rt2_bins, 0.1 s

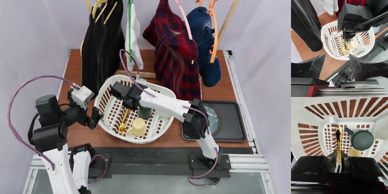R 262 105 138, 53 4 -85, -27 -94 -21, 14. L 156 240 305, 72 -51 -47, -57 -82 0, 86. Camera -151 30 965, 48 0 -88, 1 -100 1

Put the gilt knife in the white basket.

0 128 128 119 124 138 129 255 128 128 128 128 128 128 0
